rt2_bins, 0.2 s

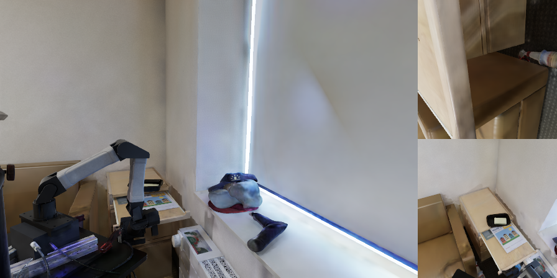R 296 -21 -60, 43 63 -64, -43 -48 -76, 74. Camera -395 -813 522, 89 45 -13, 45 -89 2

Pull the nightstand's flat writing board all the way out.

0 126 125 138 129 128 128 0
